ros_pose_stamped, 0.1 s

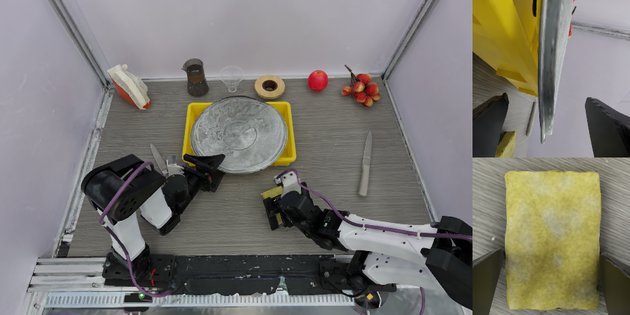R 187 -107 22, 65 33 -68, 45 -89 0, 84. L 301 94 80, 89 -41 -18, 20 -1 98, 66. Camera -115 2 853, 50 5 -87, 5 -100 -3
right_pose: {position: {x: 0.1869, y: -0.1068, z: 0.0220}, orientation: {x: -0.891, y: -0.214, z: -0.390, w: 0.092}}
right_gripper: {position: 0.0842}
left_pose: {position: {x: 0.3015, y: 0.0939, z: 0.0803}, orientation: {x: 0.633, y: 0.438, z: 0.323, w: 0.551}}
left_gripper: {position: 0.0663}

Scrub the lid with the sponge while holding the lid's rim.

right_pose: {position: {x: 0.1872, y: -0.1069, z: 0.0232}, orientation: {x: -0.891, y: -0.213, z: -0.391, w: 0.093}}
right_gripper: {position: 0.0800}
left_pose: {position: {x: 0.3018, y: 0.0947, z: 0.0791}, orientation: {x: 0.634, y: 0.438, z: 0.324, w: 0.548}}
left_gripper: {position: 0.0618}
